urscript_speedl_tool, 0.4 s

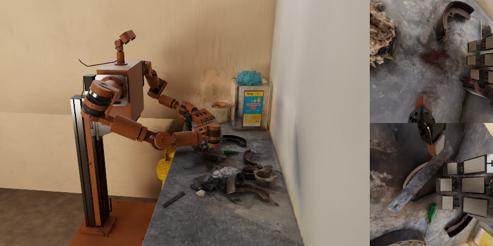R 109 825 1789, 14 98 -15, -72 0 -70, 21, tips -136 -55 128, -133 -94 126, -95 -107 119, -73 -132 106. L 93 832 1991, -7 98 20, 95 13 -30, 114, tips -131 42 141, -208 170 106, -182 201 109, -153 225 98. Camera 871, 0 34 94, 100 0 0

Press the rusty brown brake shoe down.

speedl(in_tool([0.001, 0.007, 0.000, 0.00, 0.01, 0.00]), a=5) # right
rq_move(174) # right
set_thumb([0.004, 0.001, 0.003]) # right
set_index([-0.008, -0.008, 0.011]) # right
set_middle([-0.043, -0.042, 0.026]) # right
set_ring([-0.043, -0.042, 0.017]) # right
speedl(in_tool([-0.002, -0.002, 0.000, 0.01, -0.01, 0.00]), a=5) # left
rq_move(16) # left
set_thumb([0.000, 0.000, 0.000]) # left
set_index([0.000, 0.000, 0.000]) # left
set_middle([0.000, 0.000, 0.000]) # left
set_ring([0.000, 0.000, 0.000]) # left
